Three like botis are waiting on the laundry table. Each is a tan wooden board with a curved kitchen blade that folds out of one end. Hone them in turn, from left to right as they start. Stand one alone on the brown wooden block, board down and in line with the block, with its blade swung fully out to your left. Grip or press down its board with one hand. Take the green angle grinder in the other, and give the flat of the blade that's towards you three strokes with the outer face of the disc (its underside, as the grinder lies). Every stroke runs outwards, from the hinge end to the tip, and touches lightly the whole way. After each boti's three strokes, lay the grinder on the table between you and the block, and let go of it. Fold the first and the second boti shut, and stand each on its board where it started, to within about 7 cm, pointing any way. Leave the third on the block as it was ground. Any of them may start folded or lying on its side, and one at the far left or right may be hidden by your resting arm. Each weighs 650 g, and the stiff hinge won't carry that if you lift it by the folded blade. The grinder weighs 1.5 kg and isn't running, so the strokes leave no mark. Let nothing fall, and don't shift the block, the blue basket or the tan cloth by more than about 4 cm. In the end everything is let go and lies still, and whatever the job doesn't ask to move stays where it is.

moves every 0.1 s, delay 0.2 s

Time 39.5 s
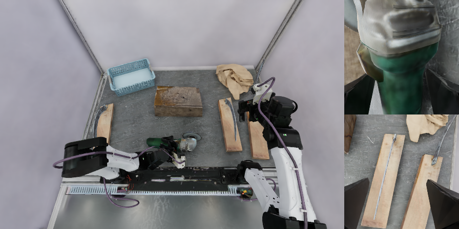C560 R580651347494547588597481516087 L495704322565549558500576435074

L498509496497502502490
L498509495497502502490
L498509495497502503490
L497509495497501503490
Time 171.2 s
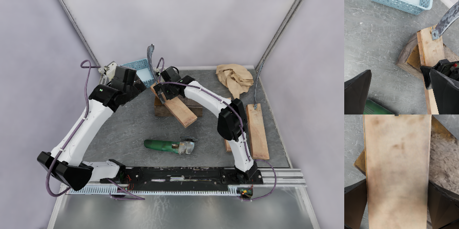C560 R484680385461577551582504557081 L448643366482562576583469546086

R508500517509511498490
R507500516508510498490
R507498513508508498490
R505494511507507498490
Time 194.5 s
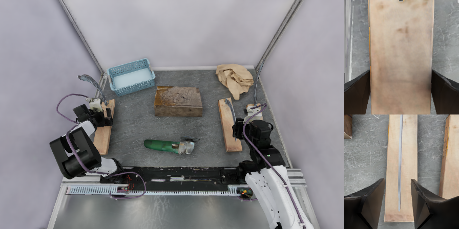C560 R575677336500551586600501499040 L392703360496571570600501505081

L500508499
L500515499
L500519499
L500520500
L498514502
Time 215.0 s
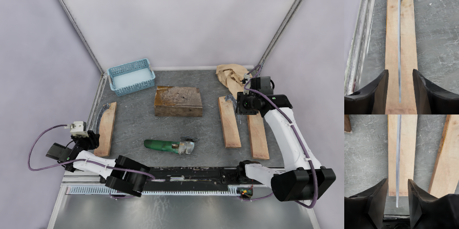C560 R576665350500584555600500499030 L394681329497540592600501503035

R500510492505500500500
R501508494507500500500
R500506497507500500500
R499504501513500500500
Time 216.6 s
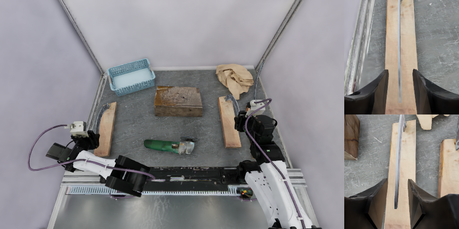C560 R576670344499533594600501500030 L394681329497540592600501503035

R501484508517502500500
R502484507511502500500
R501489506508501500500
R501493504506501500500
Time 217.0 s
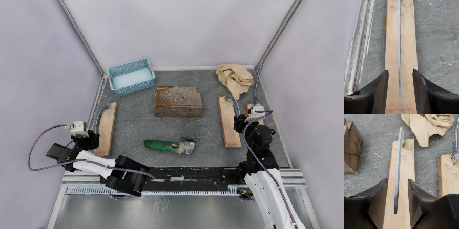C560 R576668346500518598600501500030 L394681329497540592600501503035

R501496504505501500500
R501498503503501500500
hold
hold
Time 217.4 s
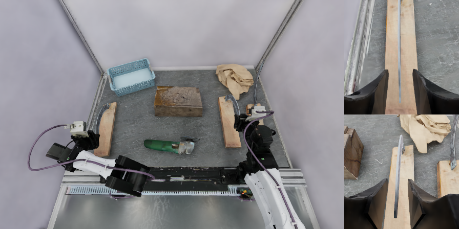C560 R576666347500513599600501500030 L394681329497540592600501503035

hold
R500503499
R500503499
R500503499
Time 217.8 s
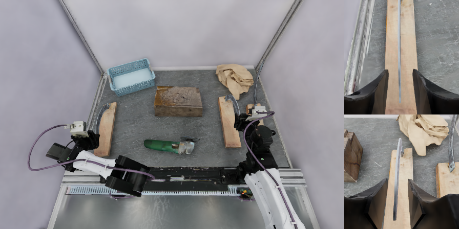C560 R576666347501512599600501499030 L394681329497540592600501503035

R500502499
R499502499
R500502499
R499504507
R499505514500500499500
R499504514500500499485
R499500510502500499485
R500491505504500500489
R500487503506500501500
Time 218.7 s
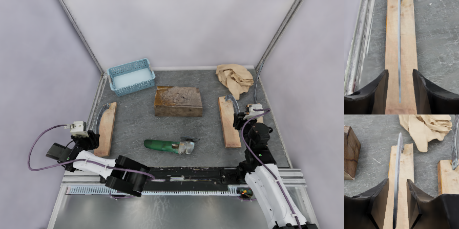C560 R576670350501517599600499499016 L394681329497540592600501503035

R500490502504500501500
R500491502504500501500
R500493501503500500485
R500495501502500500485
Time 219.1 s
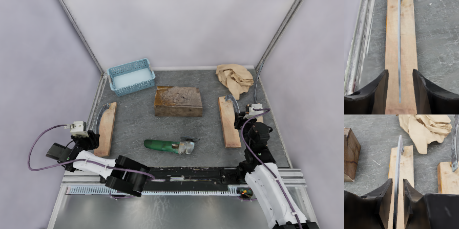C560 R576668350501514599600500499016 L394681329497540592600501503035

R500497500501500500492
hold
R499498500
R499498500
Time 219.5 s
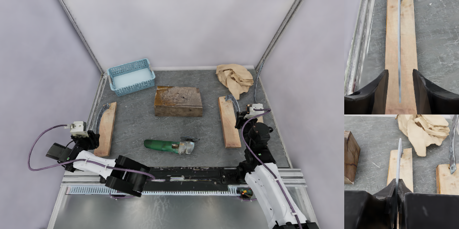C560 R576667351501513599600499499003 L394681329497540592600501503035

R498485506
R498472512501499502498
R498469519493499501498
R498468524485500500498
R498468528482499501498
R498471528480500501498
R499476528480500501498
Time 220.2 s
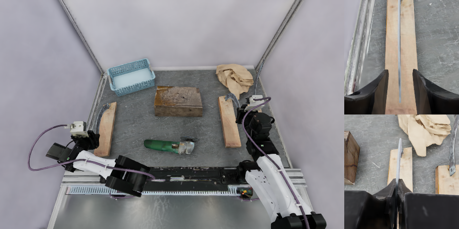C560 R576662357501527596600498499003 L394681329497540592600501503035

R498479528479500501498
R498484528479500501498
R499489528477500501498
R499494525476500501498
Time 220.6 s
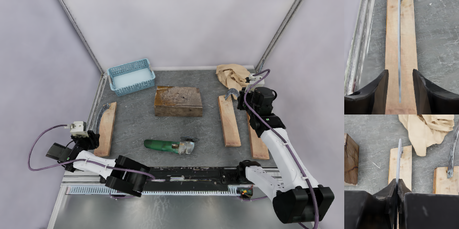C560 R576654368502545589600498499003 L394681329497540592600501503035

R499497524475500501498
R499500523475500501498
R499503522474500501498
R499505523476500501498
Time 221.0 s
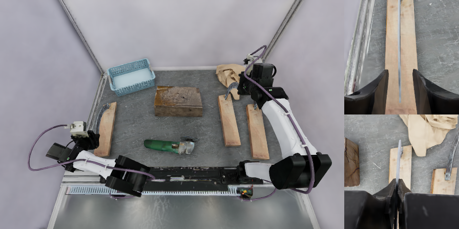C560 R576649379502562579600498500003 L394681329497540592600501503035

R498506522477500501498
R498507522482500501498
R498508520486500501498
R498508516490500501498
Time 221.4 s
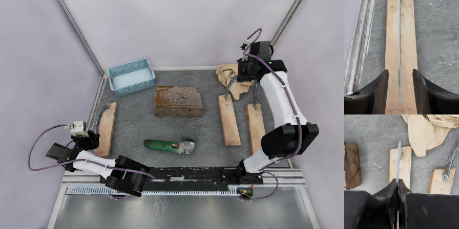C560 R576646390502574567600498500003 L394681329497540592600501503035

R498508512492500502498
R498508506493500502498
R498509501494500502498
R498509498495500502498
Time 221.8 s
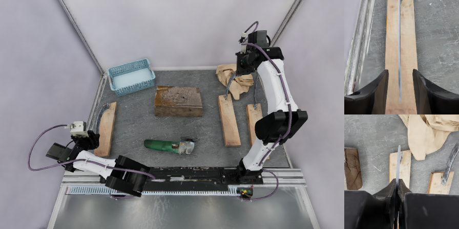C560 R576646396502577564600498500003 L394681329497540592600501503035

R498509498495500502498
R498509498495500502540
R498509498495500502540
R499508497496500501540
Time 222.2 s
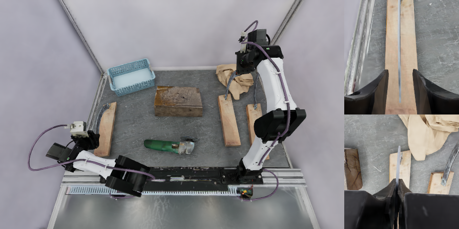C560 R576647397501578563600499500024 L394681329497540592600501503035

R500501495498501500512
R502497495499501500508
R502497497
R502496498
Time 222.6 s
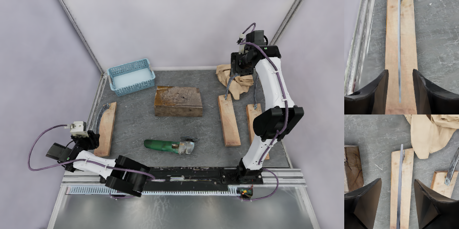C560 R575649396500580560600500500051 L394681329497540592600501503035

R502495500
R501496501
R501493496
R501492493500500500500
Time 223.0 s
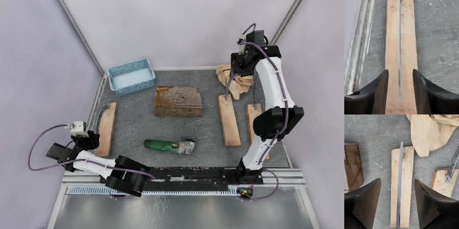C560 R576649396500580560600500500051 L394681329497540592600501503035

R501492490
R501490488499500500500
R501489488
R501487487500500500500
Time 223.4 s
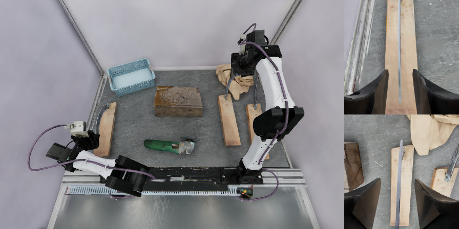C560 R576649394500581558600500500051 L394681329497540592600501503035

R501487487500500500500
R500487489
R500487491
R500488493
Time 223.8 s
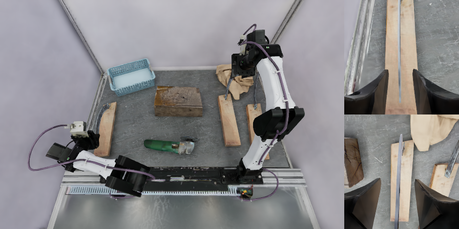C560 R576648392500583556600500500051 L394681329497540592600501503035

R500489494
R500489495
R500489496
R500490496
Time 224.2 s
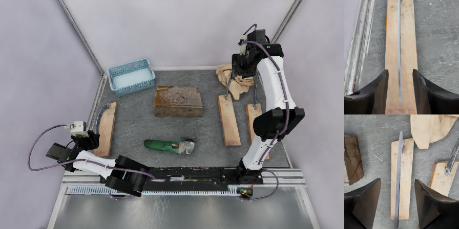C560 R576648392500583556600500500051 L394681329497540592600501503035

R500493498
R500498499
R500502501
R500504501
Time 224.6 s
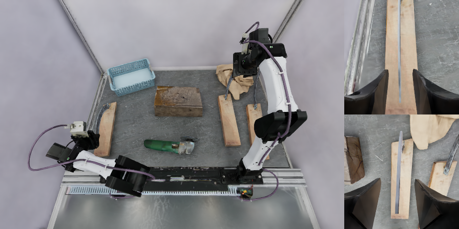C560 R576644390500581558600500500051 L394681329497540592600501503035

R500504501
R500504501
R500504501
R500503501
R500503501
R500503501
R500503501
R501513491505499505535
R503524481510499510535
R503522480511499510525
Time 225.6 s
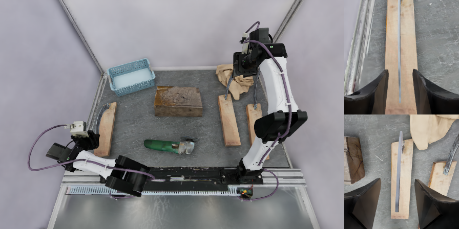C560 R576649389499582557600502500073 L394681329497540592600501503035

R502508485520499512500
R499501496527499513500
R497510495522498512500
R501518498519499511500
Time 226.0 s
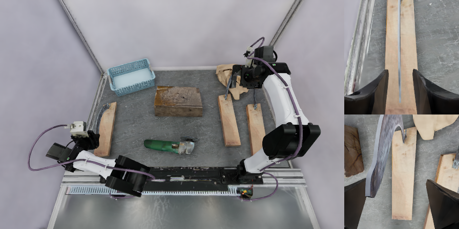C560 R578657377492575565599512499086 L394681329497540592600501503035

R501520507518499510500
R501527506515499509500
R502531507512500508500
R501530511512499507500
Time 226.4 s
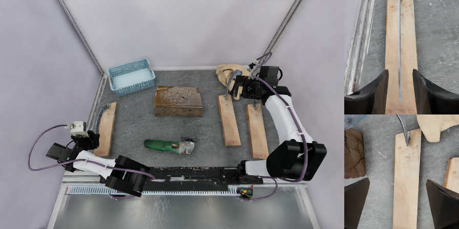C560 R580667374487567573598520499086 L394681329497540592600501503035

R501529512511499507500
R502533510508500506500
R502534509506500505500
R502536507504500504500
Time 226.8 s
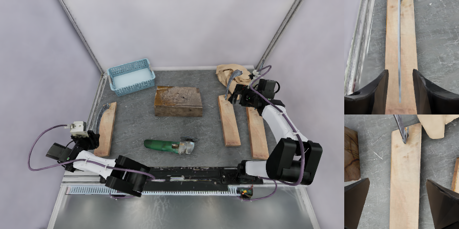C560 R582678375485562577597526498086 L394681329497540592600501503035

R501535505503500504500
R500522504503500503500
R499517503503499502500
R497514501502499502500
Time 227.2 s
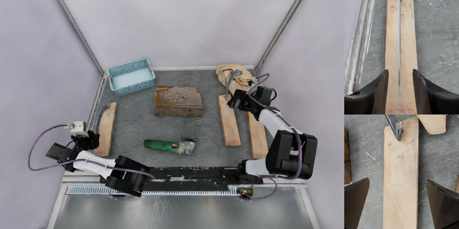C560 R583688375484562577596529497086 L394681329497540592600501503035

R497518498500499501500
R497521496
R497520496498499501500
R497518496
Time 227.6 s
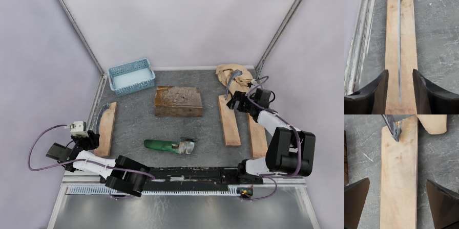C560 R583690376484561578596529497086 L394681329497540592600501503035

R497516496498499501500
R497517495
R497516496
R497514496
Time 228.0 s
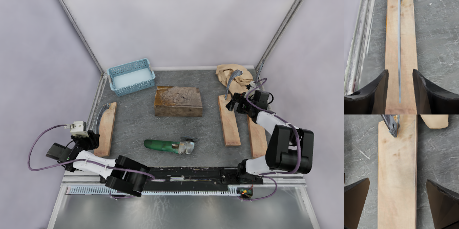C560 R583694375484562577596529497086 L394681329497540592600501503035

R497511496
R497509497
R498508497
R497509496
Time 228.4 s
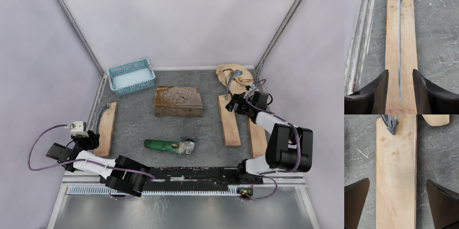C560 R583695375484562577596529497086 L394681329497540592600501503035

R497509496
R497508497
R498504499
hold
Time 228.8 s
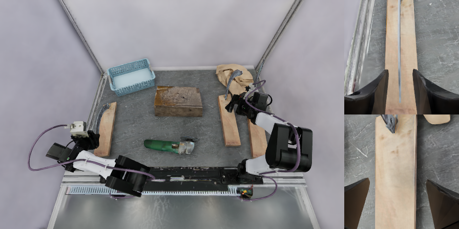C560 R582697374483563576595530497086 L394681329497540592600501503035

hold
hold
hold
hold
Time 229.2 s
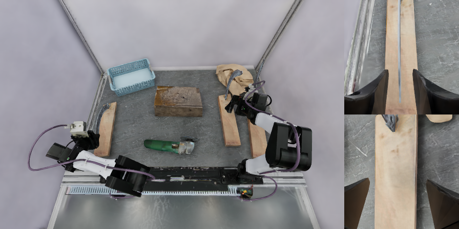C560 R582697374483562576595530497086 L394681329497540592600501503035

R498507498499499501500
R497514496
R494521496497499501500
R492523497496499501500
R490516501
R487509503499499499500
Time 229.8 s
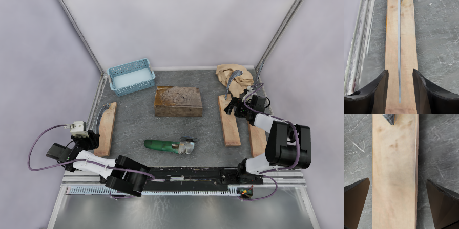C560 R581702372481565574595531497086 L394681329497540592600501503035

R488503503499500496500
R492502503499502493500
R498504503499503487500
R499505503499502482500
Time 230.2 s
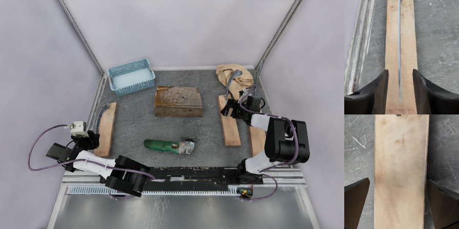C560 R577705373481566573596530498086 L394681329497540592600501503035

R499507503499501481500
R500508502498500482500
R501507502498499485500
R501508502498499488500
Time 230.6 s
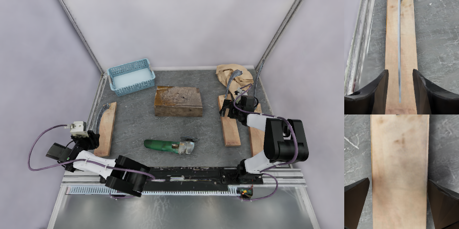C560 R576707373492569572599514497086 L394681329497540592600501503035

R501508503498499489500
R501508503498499490500
R502507502498500492500
R502506501497500495500
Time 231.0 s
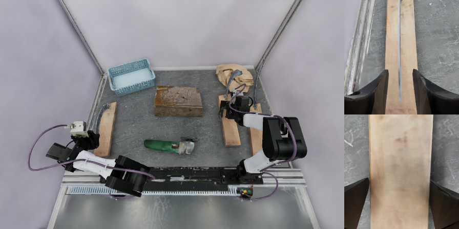C560 R576709374499570571600504498086 L394681329497540592600501503035

R502505500497500497500
R502505499497500497500
R502505499497500497500
R502505498497500498500
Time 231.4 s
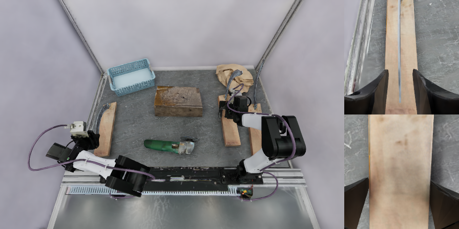C560 R576709374500570572600502498086 L394681329497540592600501503035

R501505498497500498500
R501505498496500498500
R501504498497500499500
R501504497497500499500
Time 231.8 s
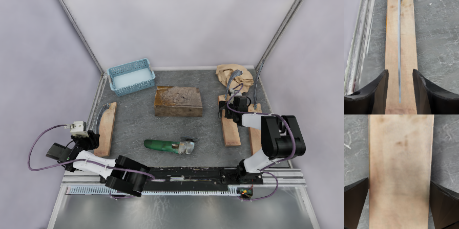C560 R576709375500570572600501499086 L394681329497540592600501503035

R501504495497500500500
R501504495497501500500
R500504495
R500504495
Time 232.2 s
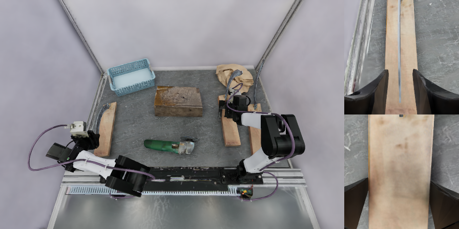C560 R576709375500570571600501499086 L394681329497540592600501503035

R500504495
R500504495
R500504495498500500460
R500503495498500500460
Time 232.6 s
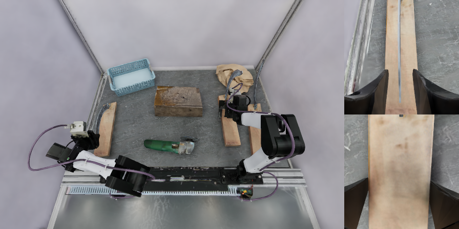C560 R576709375501570571600500498084 L394681329497540592600501503035

R499503496498500500460
R500503496498499500460
R500503496498499500460
R500493497
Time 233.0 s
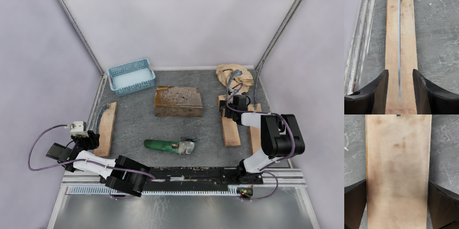C560 R577709375502570571600500498081 L394681329497540592600501503035

R500484497
R500472497
R499461498
R499462504504499500490
R499463514508499500490
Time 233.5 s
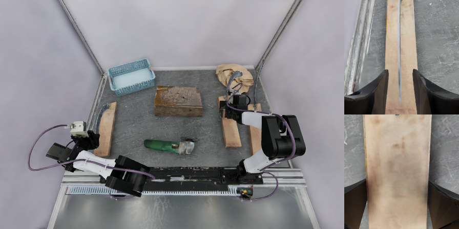C560 R576709370502577564600500497081 L394681329497540592600501503035

R499463524513499500490
R499461531516499500490
R499461532517499500490
R499461533518499500490
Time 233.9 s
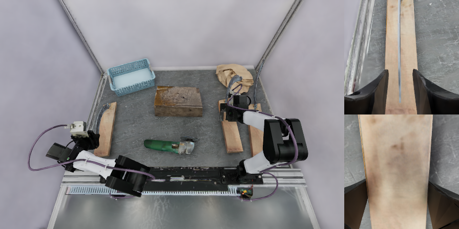C560 R576710366501582557600500497081 L394681329497540592600501503035

R499462533518499500490
R498464534518499501490
R498466535518500501490
R498472531516500501490
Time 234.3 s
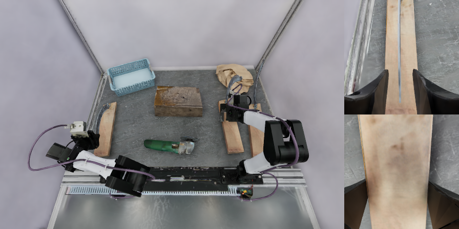C560 R576706366501581559600500498081 L394681329497540592600501503035

R499482524513500501490
R499489517509500501490
R499493513507501501490
R500495510505501501490
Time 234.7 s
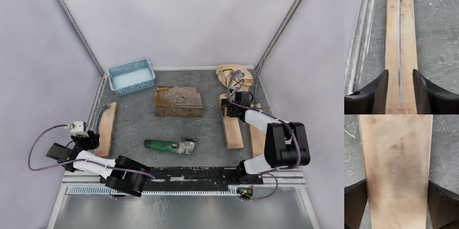C560 R576701371501576565600500499081 L394681329497540592600501503035

R500497508504501501490
R500499505
hold
R500503499
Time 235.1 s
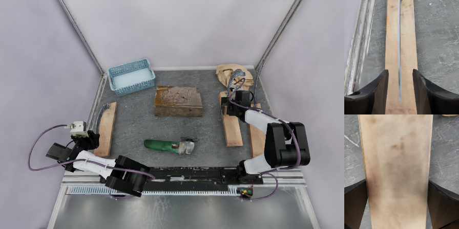C560 R576699374501572569600500499081 L394681329497540592600501503035

R500504498
R500504497
R500504497
R500504497
R500504497
R500504498
R500504497
R500512498
R500521498
R501527498
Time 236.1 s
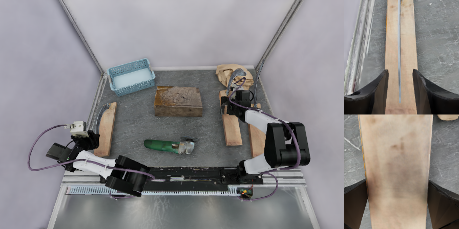C560 R576700374501572570600500498081 L394681329497540592600501503035

R501531496
R501528494
R500523495
R500520491498499499490
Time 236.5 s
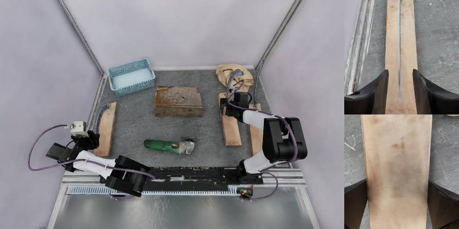C560 R576707374501573569600501498081 L394681329497540592600501503035

R501519487496499499490
R502520482493499499514
R502524477490500499507
R502525477490499499507
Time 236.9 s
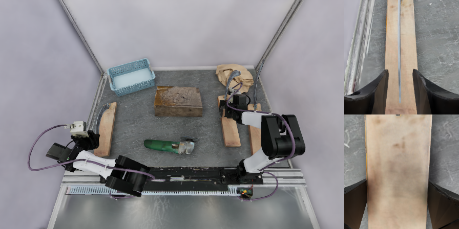C560 R576709375501572570600501498083 L394681329497540592600501503035

R501524475490499499500
R502523474490499499500
R501519476492499499500
R501514479494499499500
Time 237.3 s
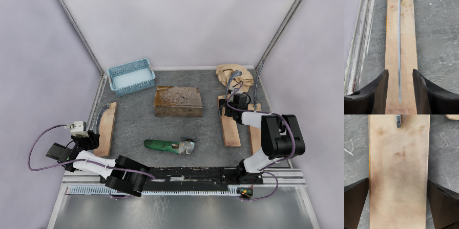C560 R576707377501568573600501498086 L394681329497540592600501503035

R501517476493499499500
R501519474491499499500
R502525471489499498500
R502529469487499498500
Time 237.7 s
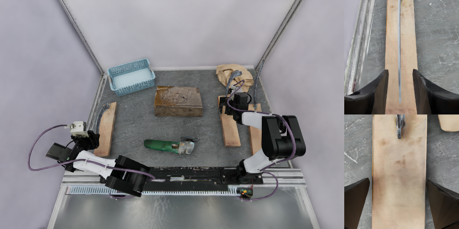C560 R576703380501563577600501498086 L394681329497540592600501503035

R502530468486499498500
R502530468486500498500
R502527471487500498500
R502520477489500499500
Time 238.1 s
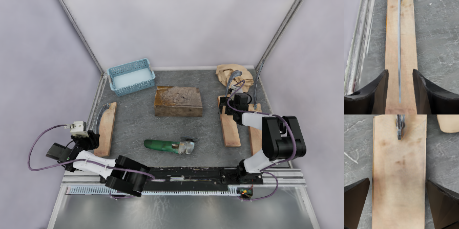C560 R576705377501565576600501498086 L394681329497540592600501503035

R501513485492500499500
R500508491494499499500
R500504495497500500500
R500504495497499500500
